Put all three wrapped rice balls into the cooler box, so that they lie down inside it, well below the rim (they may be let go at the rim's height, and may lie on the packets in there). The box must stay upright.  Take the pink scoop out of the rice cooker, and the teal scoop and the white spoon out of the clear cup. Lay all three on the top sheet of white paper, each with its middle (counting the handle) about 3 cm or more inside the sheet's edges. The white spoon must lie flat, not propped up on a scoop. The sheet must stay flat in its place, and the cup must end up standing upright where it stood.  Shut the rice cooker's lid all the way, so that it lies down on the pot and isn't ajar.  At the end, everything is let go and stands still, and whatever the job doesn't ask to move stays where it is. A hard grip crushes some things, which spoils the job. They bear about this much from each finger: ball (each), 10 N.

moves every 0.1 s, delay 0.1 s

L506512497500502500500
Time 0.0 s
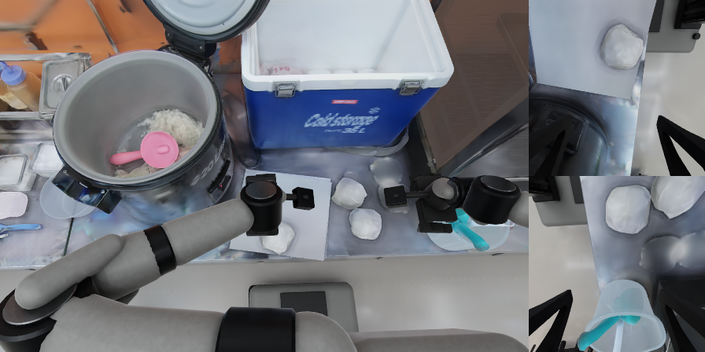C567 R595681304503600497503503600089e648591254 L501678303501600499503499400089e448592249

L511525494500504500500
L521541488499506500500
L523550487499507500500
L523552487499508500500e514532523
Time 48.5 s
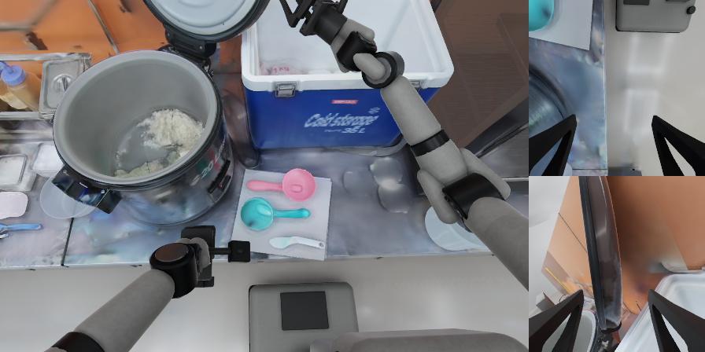C567 R512606399428488569554552566066e591626293 L468685277499600499504499400079e452571217

R472483517503499500492
R478488515502499500492
R485492507501499500485
R492494501501499499487
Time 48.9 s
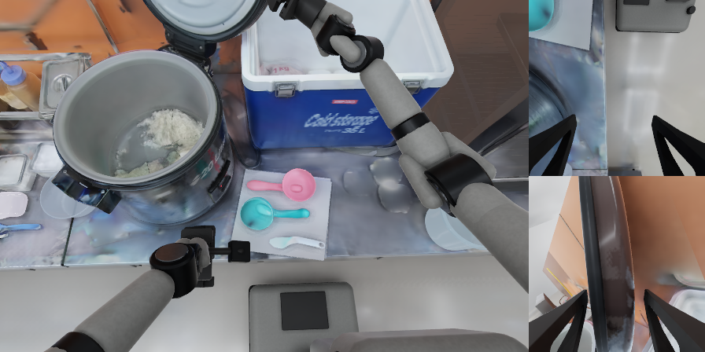C567 R503603406428486568553551568055e580616296 L468685277499600499504499400079e452571217

R491490489508498496492
R487485479515497493500
R479482465522494490500
R473481456526492488500
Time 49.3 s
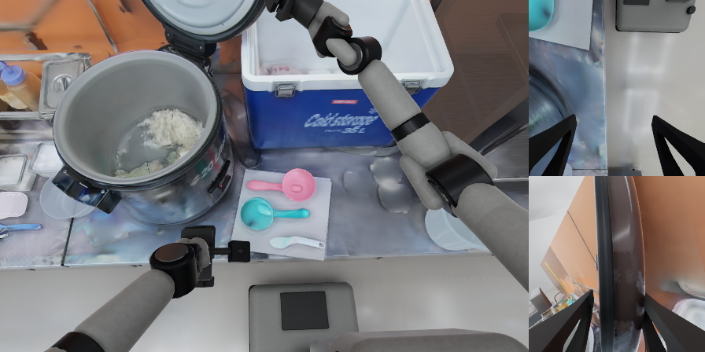C567 R501600402426482565555538574045e582617296 L468685277499600499504499400079e452571217

R467484449528490486500
R464488447528489485500
R463495445527489484500
R462501444527491483500
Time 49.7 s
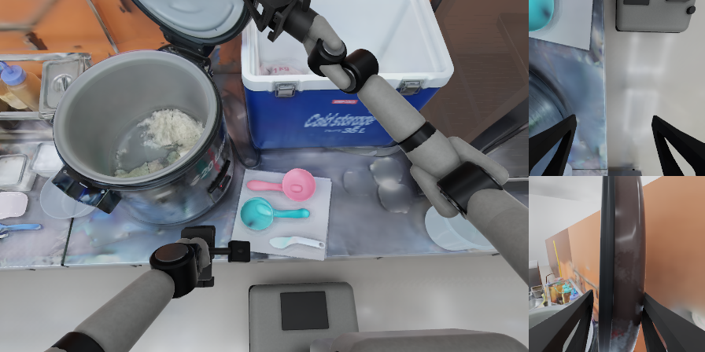C567 R493595385417474550552499585046e588620295 L468685277499600499504499400079e452571217

R465509446527494483500
R471514451527498484500
R476519456526500485500
R482523463526502486500
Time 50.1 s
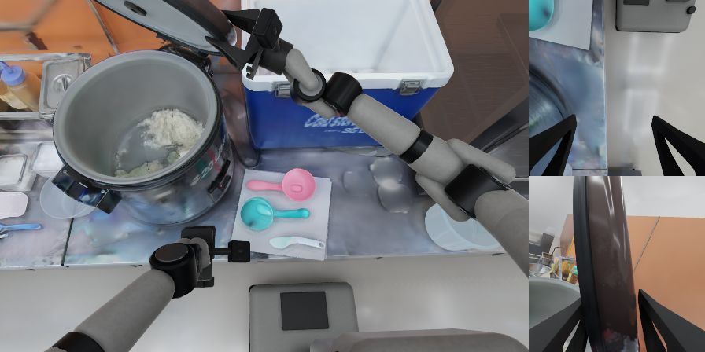C567 R478601361408479532538456581045e591620294 L468685277499600499504499400079e452571217

R485524469527503487500e502499499
R486526472527502488500e500500499
R488529475527501488500
R488531477527501489500
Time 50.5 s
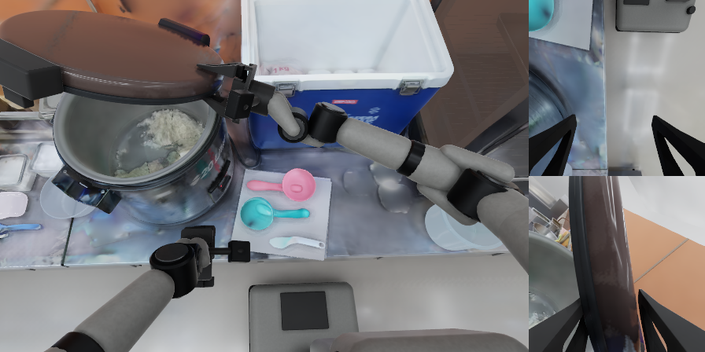C567 R470616346404488525525422558045e592620293 L468685277499600499504499400079e452571217

R491525484524501491500
R494518490520501494500e496508498
R495510494518501496500e496512497
R495510495516501497500
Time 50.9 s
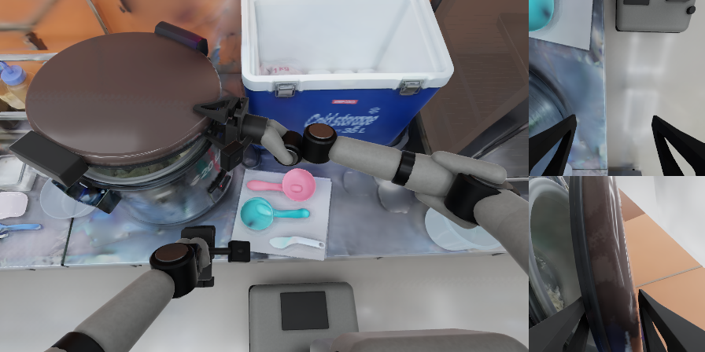C567 R468633338402498522509405531046e591621292 L468685277499600499504499400079e452571217

R495508495514501497500
R495506496513500498500
R497500496508500500500e499513496
R498499496503500500500e502518495
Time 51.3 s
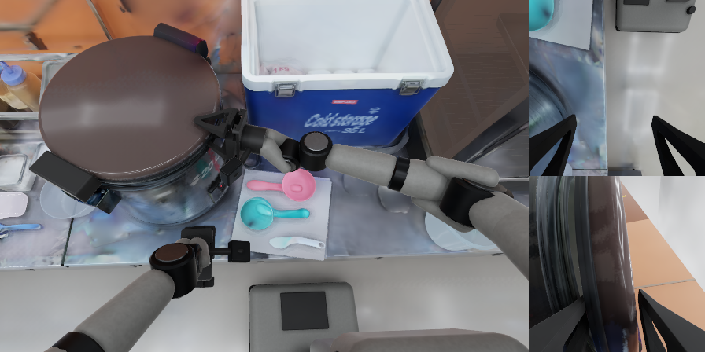C567 R467638337403499522505401514045e590624292 L468685277499600499504499400079e452571217

R504498498
R507502496
R511500494
R514500495e514512494
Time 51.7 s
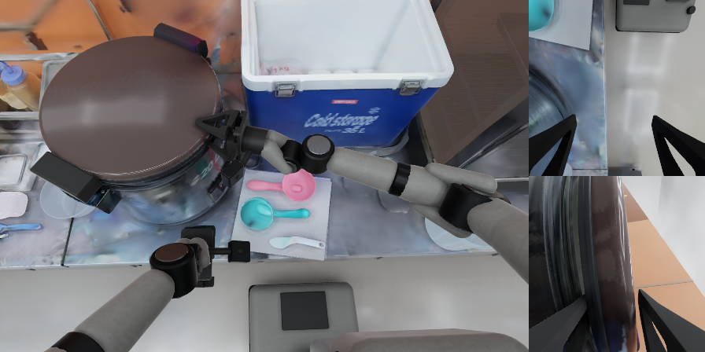C567 R469639336403499523504401513045e592628290 L468685277499600499504499400079e452571217

R517499496e518514492
R520499496
R513502498
R506502501
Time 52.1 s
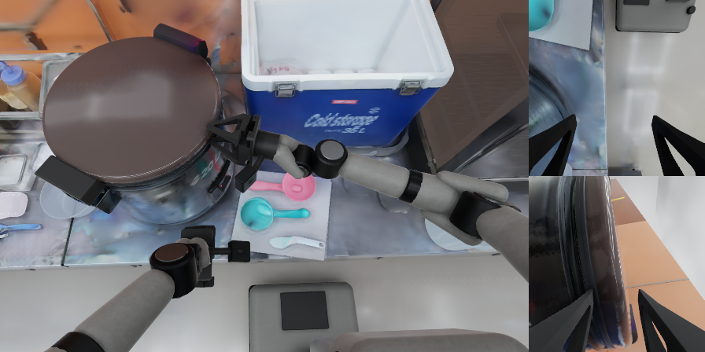C567 R475639334403497522506401514045e598631288 L468685277499600499504499400079e452571217

hold
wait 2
R512497497
R526495494
R540496493500500499534
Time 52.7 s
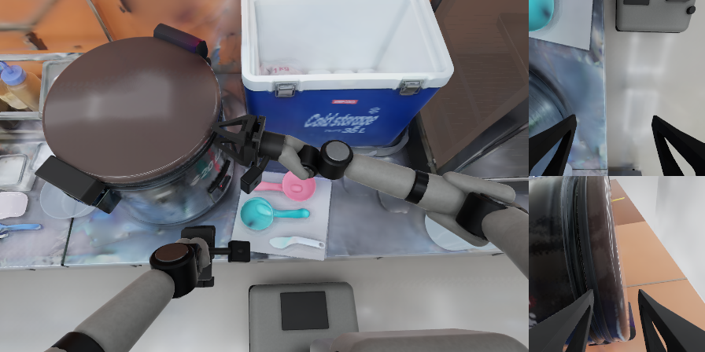C567 R478638333402497522506401513045e603631287 L468685277499600499504499400079e452571217

R547497493500501499534e543497483
R540497493500501499522e536500483
R531497497
R516504498
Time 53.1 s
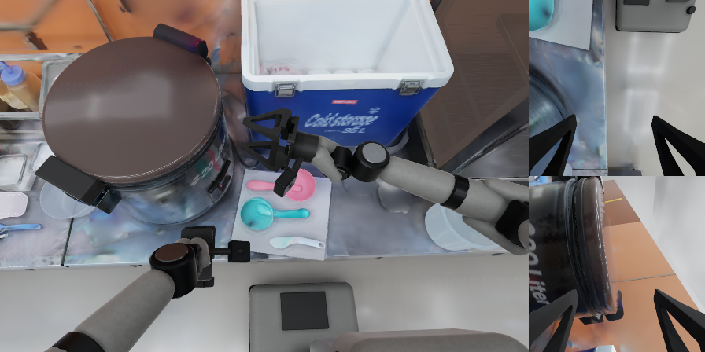C567 R493633330403496522507401511078e616628283 L468685277499600499504499400079e452571217

R507504500
hold
hold
hold
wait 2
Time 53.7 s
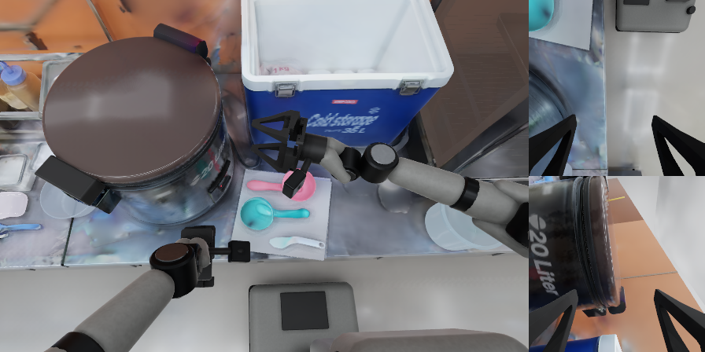C567 R497635330403498522505401511078e619628281 L468685277499600499504499400079e452571217

hold
hold
hold
hold
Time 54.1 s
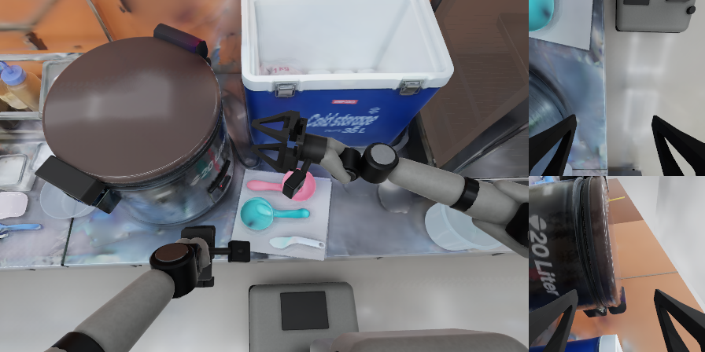C567 R497635330403498522505401512078e619628281 L468685277499600499504499400079e452571217

hold
hold
hold
hold
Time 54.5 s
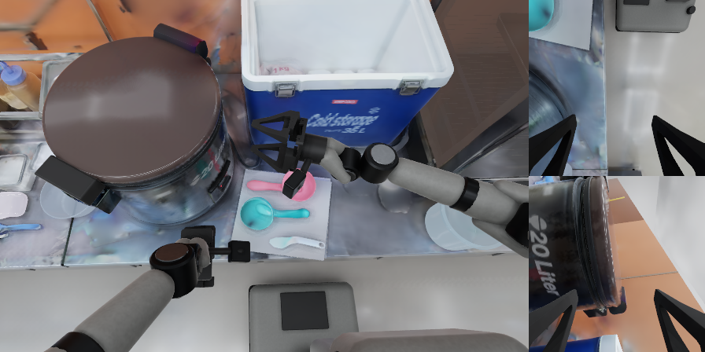C567 R496635330403498522505401512078e619628281 L468685277499600499504499400079e452571217

done
